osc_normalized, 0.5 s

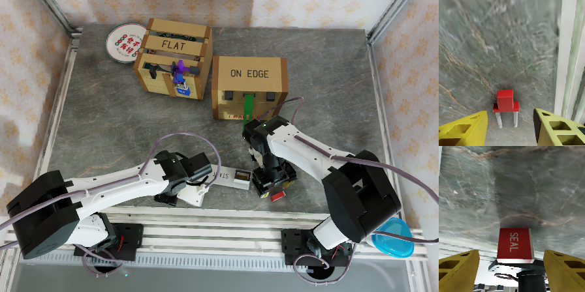R 147 -182 48, -39 -17 -90, 43 -90 -1, 60. L 137 131 33, 2 20 -98, -98 21 2, 43. Camera 10 -29 844, 32 2 -95, 3 -100 -1

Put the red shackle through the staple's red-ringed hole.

[-0.053, -0.043, -0.046, -0.029, 0.043, -0.011, -0.29, -0.012, 0.017, -0.054, -0.001, 0.000, -0.016, 0.09]
